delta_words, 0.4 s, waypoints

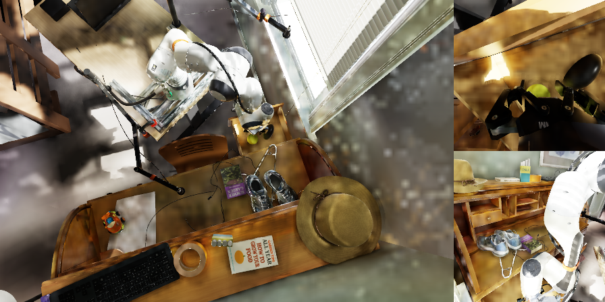R 164 1603 414, -12 99 -11, 99 12 -1, 80. Camera 1642, 0 98 18, 100 0 0

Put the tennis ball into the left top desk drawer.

R left 4 near 2 tipaway 0 open 1
